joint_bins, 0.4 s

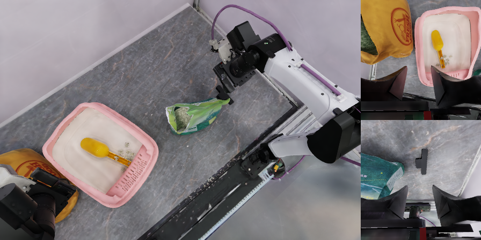R joints -10 85 71 -60 -2 -9, 281 -345 146, 28 0 -96, 0 -100 0, 61. L joints -11 74 81 -56 -16 -18, 320 282 264, 66 15 -73, 23 -97 0, 55. Camera 147 -2 801, 21 -16 -96, -62 -78 0

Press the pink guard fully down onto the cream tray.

128 128 129 128 128 128 188 128 128 128 128 128 128 174
